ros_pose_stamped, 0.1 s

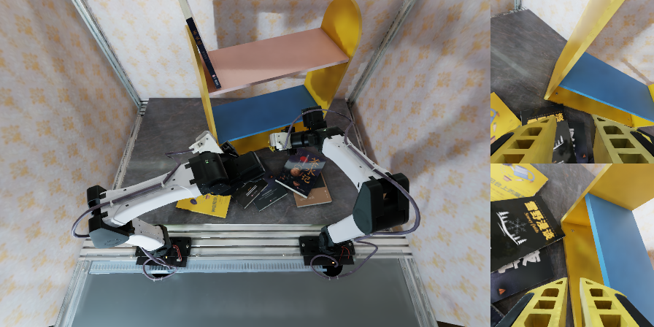R 342 -103 188, 25 77 -58, 85 11 52, 10. L 245 76 298, 86 16 -49, 41 -78 47, 30. Camera -112 1 854, 48 0 -87, -1 -100 0
right_pose: {position: {x: 0.3417, y: -0.1026, z: 0.1878}, orientation: {x: -0.499, y: -0.736, z: -0.440, w: 0.126}}
right_gripper: {position: 0.0097}
left_pose: {position: {x: 0.2448, y: 0.0760, z: 0.2976}, orientation: {x: 0.802, y: 0.316, z: 0.497, w: 0.096}}
left_gripper: {position: 0.0305}

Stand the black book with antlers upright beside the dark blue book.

right_pose: {position: {x: 0.3378, y: -0.0823, z: 0.1403}, orientation: {x: -0.538, y: -0.727, z: -0.387, w: 0.179}}
right_gripper: {position: 0.0000}
left_pose: {position: {x: 0.2244, y: 0.0757, z: 0.2610}, orientation: {x: 0.809, y: 0.348, z: 0.446, w: 0.160}}
left_gripper: {position: 0.0352}
